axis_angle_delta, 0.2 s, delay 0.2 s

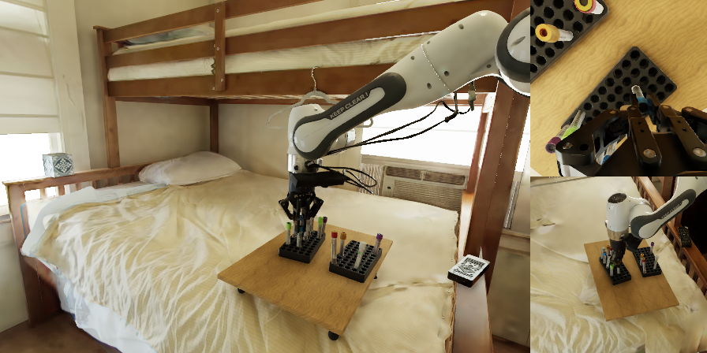R 673 -27 293, -3 0 -100, 47 88 -2, 16. Camera 194 599 617, 69 -69 -22, -70 -71 3

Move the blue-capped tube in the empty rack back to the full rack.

position: 0.0 0.1 -0.2; rotation: 0.26 -0.97 -0.02 1.2; gripper: 0.0
